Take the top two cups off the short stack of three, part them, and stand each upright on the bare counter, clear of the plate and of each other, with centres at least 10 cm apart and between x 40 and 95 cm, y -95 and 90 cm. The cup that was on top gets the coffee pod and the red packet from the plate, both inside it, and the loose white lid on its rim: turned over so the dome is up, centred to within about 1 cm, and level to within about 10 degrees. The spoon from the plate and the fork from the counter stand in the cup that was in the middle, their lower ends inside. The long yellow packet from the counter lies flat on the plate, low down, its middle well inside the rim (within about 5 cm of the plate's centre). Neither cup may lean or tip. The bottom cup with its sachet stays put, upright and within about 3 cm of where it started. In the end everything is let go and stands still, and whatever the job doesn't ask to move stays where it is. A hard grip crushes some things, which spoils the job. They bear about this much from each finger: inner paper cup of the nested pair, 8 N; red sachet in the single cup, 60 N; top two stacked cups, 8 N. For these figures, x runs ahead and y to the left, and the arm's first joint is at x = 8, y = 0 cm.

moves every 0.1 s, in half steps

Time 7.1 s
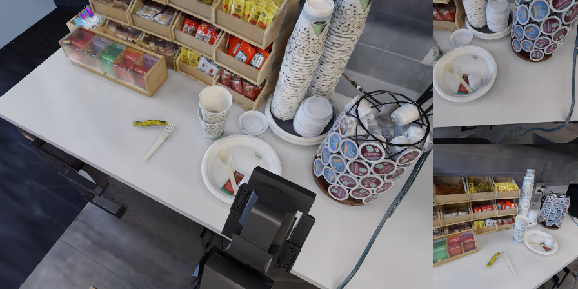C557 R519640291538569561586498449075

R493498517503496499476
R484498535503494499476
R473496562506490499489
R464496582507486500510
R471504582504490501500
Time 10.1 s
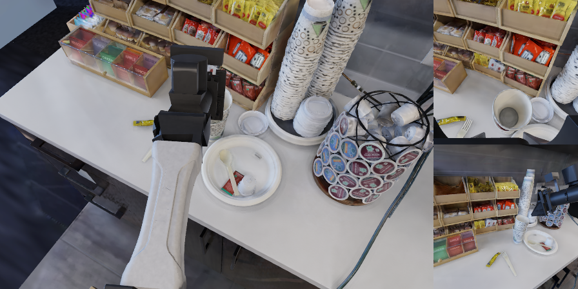C557 R489630363511547587599501487050

R474538528493488500500
R473544525491488499500
R473546525491488499500
R473548525489488498500
R478548519488488499500
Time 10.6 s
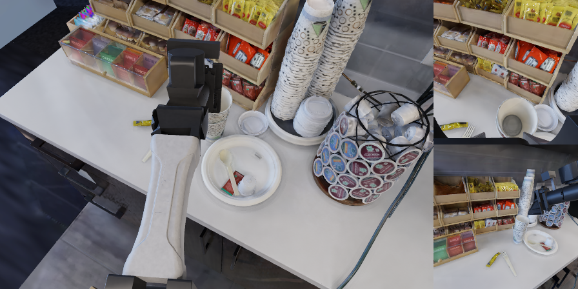C557 R487629367509545589599501489050

R479550513488490499500
R481552507487490498500
R482552505486492500500
R482552505486492500500
R482552505486492500500
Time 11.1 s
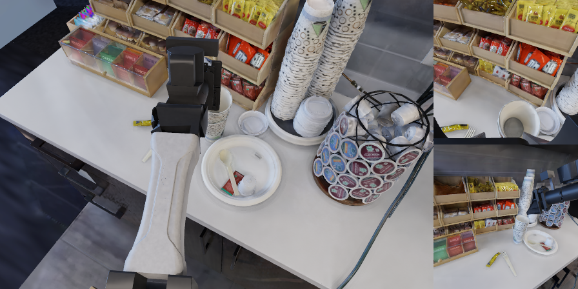C557 R487630368508545589600501491050

R484552502486492500500
R489540498488494499500
R496520495493496500500
R501504496
hold
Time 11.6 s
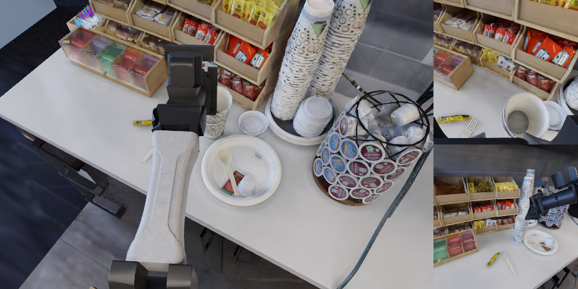C557 R484636368505551586600500494050

hold
R503498499
R503498499
R503498499
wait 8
R503504514507502500475
R503508528513502499475
R503516545519504496486
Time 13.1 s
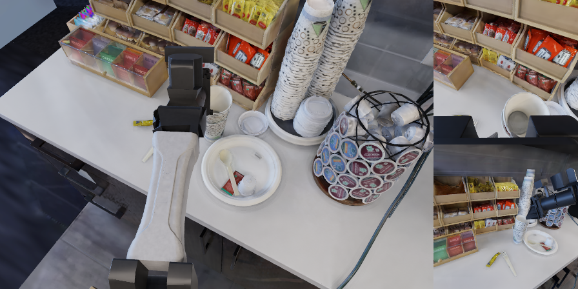C557 R484637369505550587600500494022

R505514554522504496508
R505512554522504496500
R502518547517504497500
R501526542512504496500
R500524532508504496500
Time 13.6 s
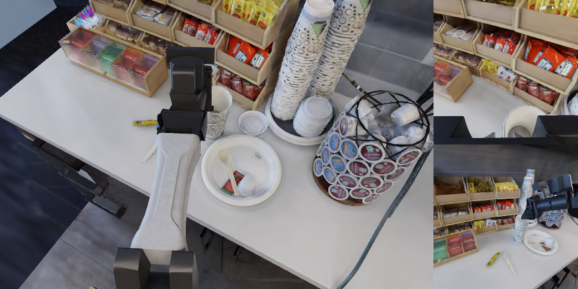C557 R485638375505541591600500494024

R499528526505504496500
R500530522504504498500
R498532521
R497536522
R497538522
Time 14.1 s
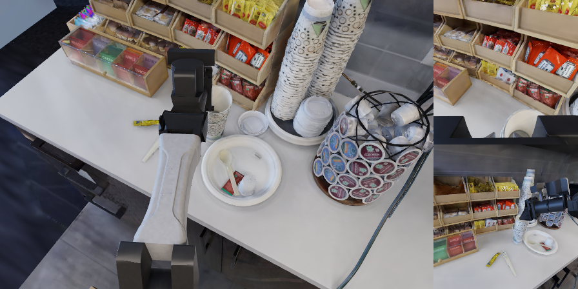C557 R485641377505539592600500494024

R496538521
R496534517
R496526514
R497520512
R497520512
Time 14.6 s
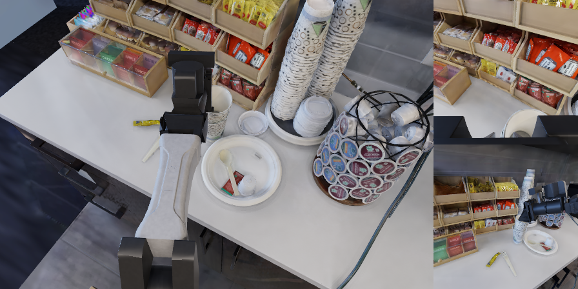C557 R485643378505539592600500494024

R498520511
R498520511
R497520508
R498516506
R501508503
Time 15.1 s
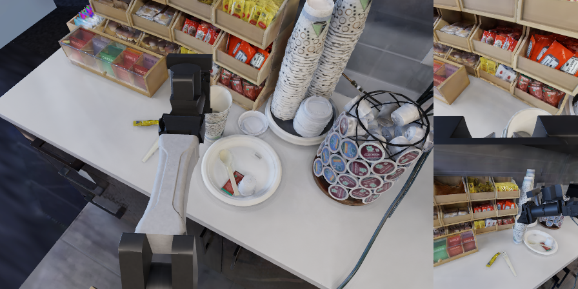C557 R484646379507540592600499493024

hold
R503492499
R503492499
R501494498
R501496498
R501496498
R501496498
R501496498
R501496498
hold
R501496498
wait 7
R500496500
R500496500
hold
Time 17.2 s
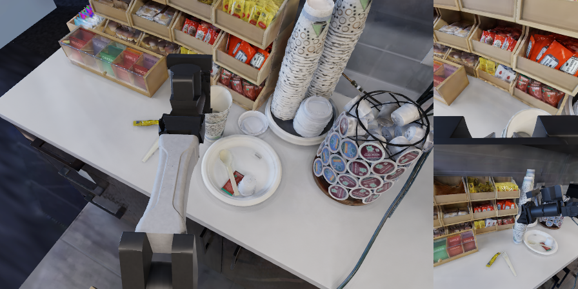C557 R484646380507539592600499493024

R501496498500500500483
R500496500500500500483
R500496500500500500494
R498496499500500500505
R500496500
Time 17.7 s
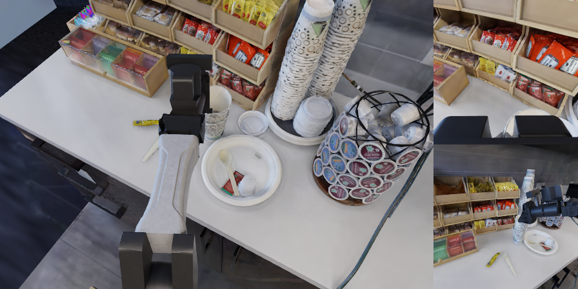C557 R484646380507539592600499493003

hold
hold
R500496500
R500496500
R500496500
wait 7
